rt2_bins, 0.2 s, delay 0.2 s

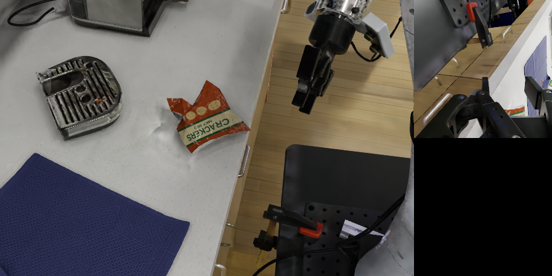R 280 181 268, -78 27 -57, -48 33 81, 48. Camera -391 252 968, 62 10 -77, 16 -99 0

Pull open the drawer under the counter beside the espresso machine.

0 145 125 114 137 134 121 139
